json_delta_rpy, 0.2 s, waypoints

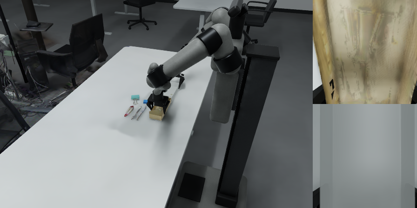R 315 -288 20, 1 49 -87, 100 -1 1, 75. L 319 8 28, -1 -5 -100, -100 1 0, 70. Camera -34 1058 870, 27 -77 -58, -95 -33 0

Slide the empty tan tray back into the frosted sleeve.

{"right": {"position": {"x": 0.1, "y": 1.8, "z": 0.5}, "rotation": {"roll": 1.1, "pitch": 0.5, "yaw": 0.6}, "grip": 0.76}, "left": {"position": {"x": -2.7, "y": -14.0, "z": -0.9}, "rotation": {"roll": -0.1, "pitch": -0.2, "yaw": 0.2}, "grip": 0.70}}
